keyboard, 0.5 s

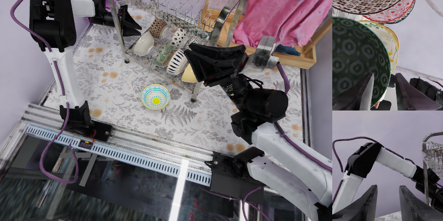R 64 319 298, -65 -58 49, 52 13 85, 25. L -120 558 633, 96 27 4, 26 -95 16, 23. Camera 705, 0 91 41, 100 0 0

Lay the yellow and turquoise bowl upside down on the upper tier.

R> x1 L> a12 r2 w5 k1
